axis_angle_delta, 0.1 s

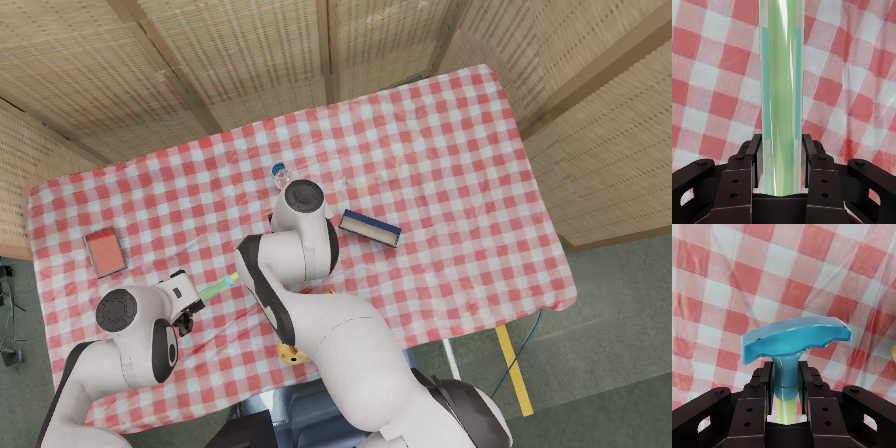R 512 -38 135, -9 25 -96, -95 -30 1, 17. L 430 226 135, -1 0 -100, -95 -30 1, 26. Camera 353 -126 1210, 16 -4 -99, -26 -96 0

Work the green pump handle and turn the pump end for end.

right position: -1.6 5.0 0.0; rotation: 0.33 -0.80 -0.50 0.2; gripper: 0.0
left position: 0.0 -0.1 0.0; rotation: 0.17 -0.42 -0.89 0.1; gripper: 0.0
